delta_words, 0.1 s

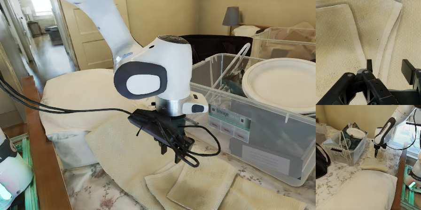R 22 438 440, -2 100 1, -74 -2 67, 50. Camera 539, -2 51 86, 100 4 0

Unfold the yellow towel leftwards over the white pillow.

R right 16 down 30 away 4 tipnear 1 cw 1 tipright 1 open 1
